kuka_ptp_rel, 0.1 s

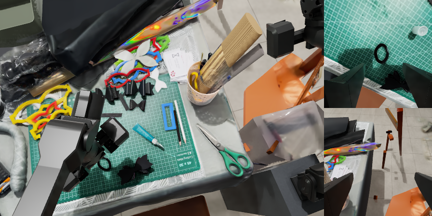R joints 1 69 73 -44 -1 -1, 350 -303 276, 77 2 -64, 3 -100 1, 86. L joints -27 90 66 -66 -2 -53, 240 195 87, 2 3 -100, 43 -90 -2, 51. Camera 96 72 778, 30 -10 -95, -32 -95 0

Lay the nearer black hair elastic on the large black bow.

L: PTP_REL {A1 -0.10, A2 0.29, A3 -0.05, A4 0.08, A5 0.30, A6 -0.21}
L: GRIP(49.7)
